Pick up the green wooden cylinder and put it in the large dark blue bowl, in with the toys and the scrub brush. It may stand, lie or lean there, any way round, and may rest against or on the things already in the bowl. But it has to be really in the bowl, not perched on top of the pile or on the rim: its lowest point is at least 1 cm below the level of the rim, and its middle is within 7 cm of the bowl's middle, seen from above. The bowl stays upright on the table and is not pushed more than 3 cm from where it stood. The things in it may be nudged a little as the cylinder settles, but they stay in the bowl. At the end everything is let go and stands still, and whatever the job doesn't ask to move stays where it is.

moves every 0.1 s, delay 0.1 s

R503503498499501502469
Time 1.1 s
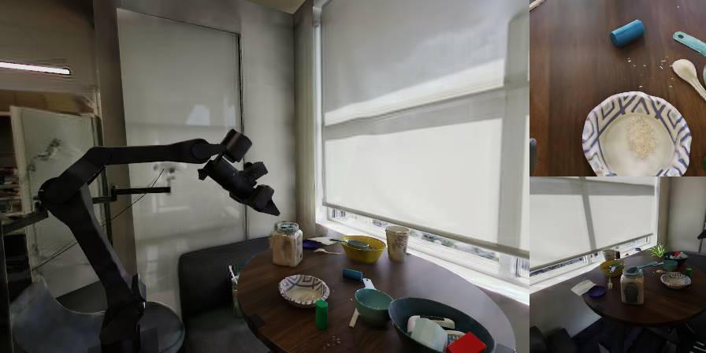C504 R504534404569564534544501410086

R506505496499501503469
R520516488497503510483
R532525480494505516505
R542537474492507522500
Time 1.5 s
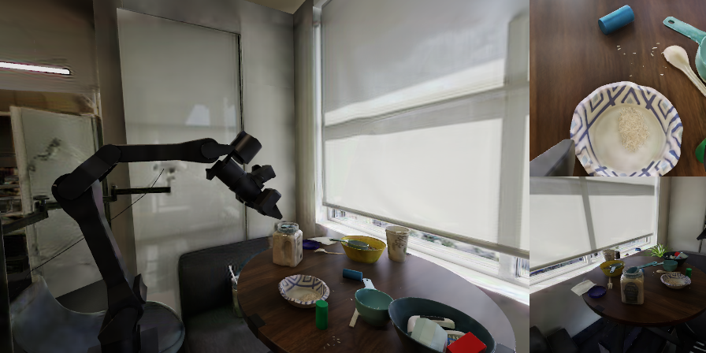C504 R510538401564571529540502408055

R546543471492508525500
R545550473492509526500
R543553475491509526500
R533552483492508523500
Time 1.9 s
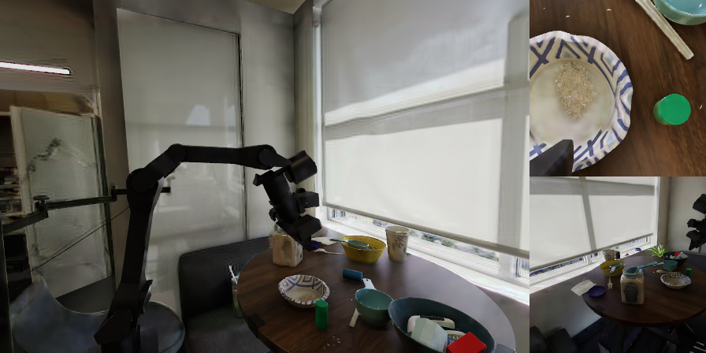C504 R527557390537592513529502404055

R524548489493507520500
R513532495496504513500
R506516499498502506500
R502504500
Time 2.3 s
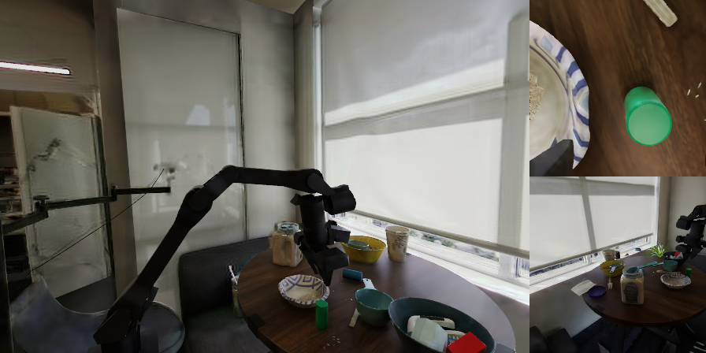C504 R535574386514599502520499402055

hold
hold
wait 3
R498500498
R495499496
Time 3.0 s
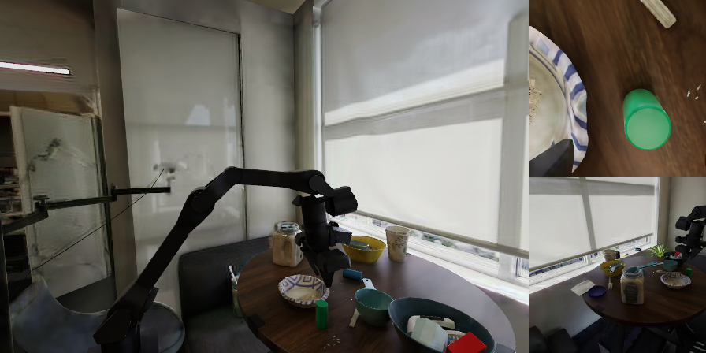C504 R535574386514599502520499402055

R493509493
R492519490500501500500
R496533494
R503539499501502500500
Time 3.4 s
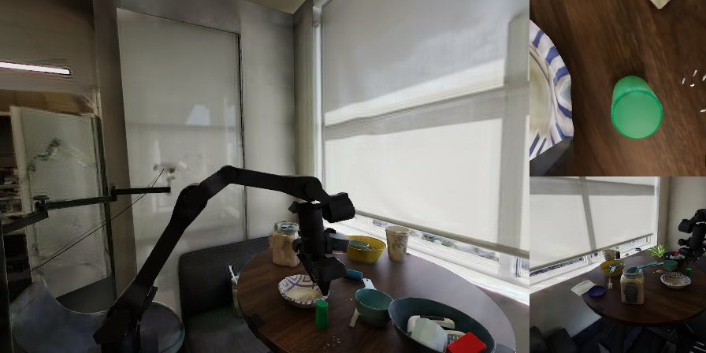C504 R533579383514599502519499402055

R505534501
R504527501
R502515501
R501508501
